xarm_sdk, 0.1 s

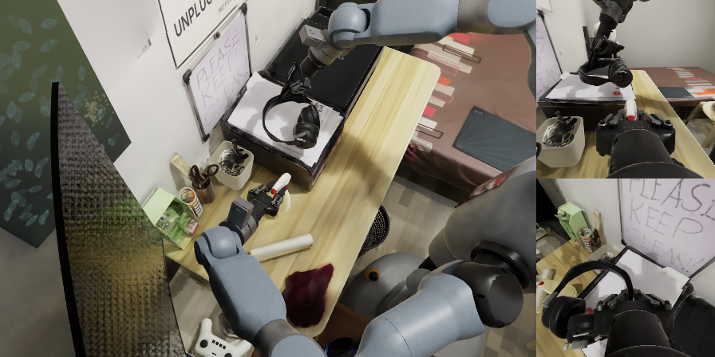R 684 57 255, 28 48 -83, 86 -50 0, 12. L 475 242 223, 24 -87 -43, -96 -27 0, 26. Camera 145 566 1141, 35 -30 -89, -65 -76 -1
right.set_servo_cartesian([684.1, 56.8, 254.9, -179.9, -33.6, 59.7])
right.set_gripper_position(102)
left.set_servo_cartesian([474.8, 241.7, 222.9, 179.7, -64.7, -74.2])
left.set_gripper_position(214)

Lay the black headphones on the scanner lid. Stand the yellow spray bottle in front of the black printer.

right.set_servo_cartesian([684.4, 56.9, 257.0, -179.8, -33.8, 59.6])
right.set_gripper_position(0)
left.set_servo_cartesian([473.8, 240.4, 223.1, 179.6, -64.8, -74.3])
left.set_gripper_position(113)
